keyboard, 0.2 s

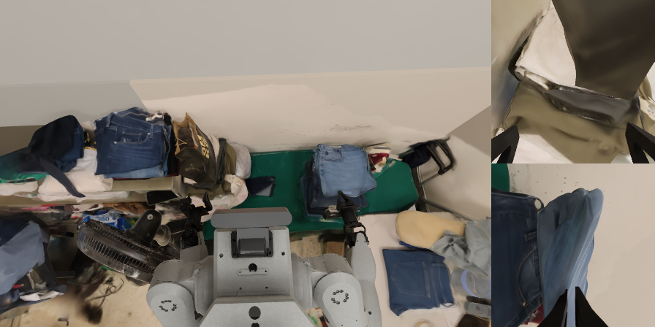R 402 1210 297, -15 22 96, -4 -98 22, 6. L -245 1250 295, -1 39 92, 95 -29 14, 89. Camera 1490, -2 94 34, 100 2 0

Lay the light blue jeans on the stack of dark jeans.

R> d2 f29 s18 x6
